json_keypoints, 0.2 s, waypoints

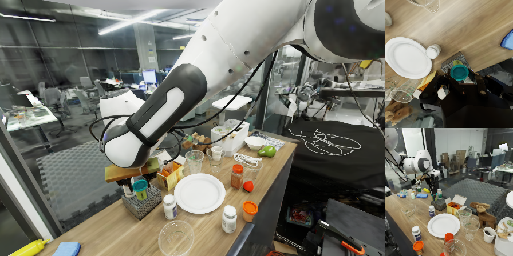R 712 207 133, 11 -7 -99, 50 87 -1, 51. Camera 267 383 541, 64 -66 -40, -73 -68 -5
{"arm": {"points": [698.7, 215.9, 252.2, 693.9, 176.8, 133.5, 729.2, 237.9, 132.9]}}

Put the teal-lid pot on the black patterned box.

{"arm": {"points": [713.7, 224.4, 240.8, 716.3, 205.3, 121.4, 730.6, 231.8, 121.3]}}
